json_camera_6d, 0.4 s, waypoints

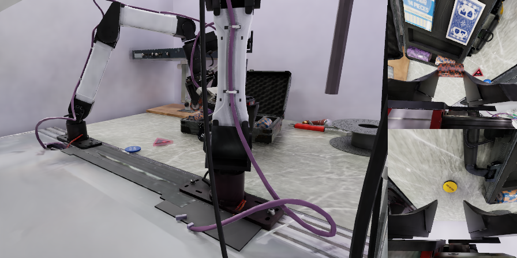R 136 -1 729, -4 95 29, 63 -20 75, 70. L 14 -108 940, 32 93 21, -15 26 -95, 66. Camera 264, -1 -97 -26
{"right": {"position": [0.136, -0.001, 0.729], "rotation": [-0.773, -0.219, 0.596, 0.633, -0.200, 0.747], "gripper": 0.070}, "left": {"position": [0.014, -0.108, 0.940], "rotation": [0.937, -0.270, -0.223, -0.151, 0.263, -0.953], "gripper": 0.066}}

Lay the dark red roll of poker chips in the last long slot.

{"right": {"position": [0.136, -0.001, 0.729], "rotation": [-0.773, -0.219, 0.596, 0.633, -0.201, 0.747], "gripper": 0.070}, "left": {"position": [0.043, -0.112, 0.936], "rotation": [0.878, -0.239, -0.415, -0.362, 0.235, -0.902], "gripper": 0.054}}
